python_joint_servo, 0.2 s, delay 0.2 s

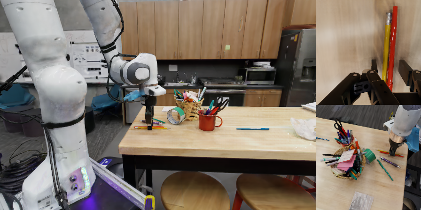R joints -12 -10 9 -162 4 155 49, 367 -30 12, 1 0 -100, 83 55 1, 40. Camera -191 -515 323, 76 59 -26, 61 -79 -1
arm.servo_j([-0.217, -0.173, 0.159, -2.836, 0.075, 2.704, 0.858])
arm.gripper.move(0.040)

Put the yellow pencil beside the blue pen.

arm.servo_j([-0.220, -0.176, 0.156, -2.825, 0.074, 2.678, 0.852])
arm.gripper.move(0.035)
